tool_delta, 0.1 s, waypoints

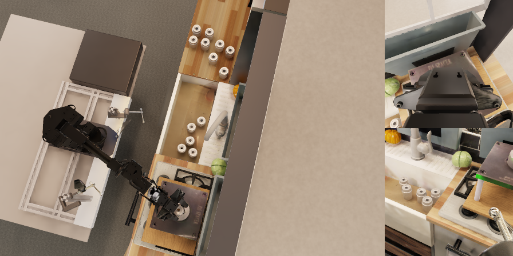R -42 1028 -27, 52 76 -39, -61 1 -79, 34. Camera 1241, 0 98 21, 100 0 0

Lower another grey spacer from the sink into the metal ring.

R502502500499502500466
